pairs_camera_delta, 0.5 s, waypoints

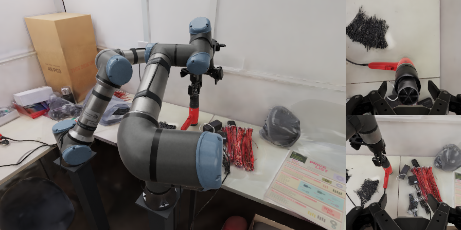R 160 -158 978, 22 48 85, 90 24 -37, 88. L 139 -116 1328, 0 84 55, 52 -46 72, 88. Camera 830, 0 -84 -54

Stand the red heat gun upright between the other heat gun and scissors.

L: position x=+0 y=+10 z=+7 grip=-42
